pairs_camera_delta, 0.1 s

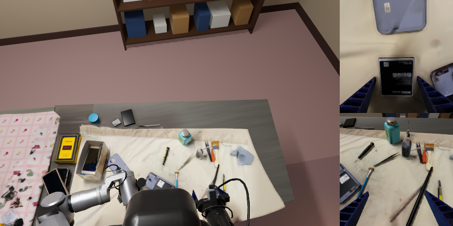R 161 352 1075, -19 -43 88, 98 -17 13, 103. L -184 396 1158, -11 35 93, 82 -50 28, 76. Camera 1219, -1 -49 -87

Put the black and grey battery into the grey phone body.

L: position x=+0 y=+3 z=+2 rotation rx=-0.2 ry=-0.1 rz=+0.0 grip=-3
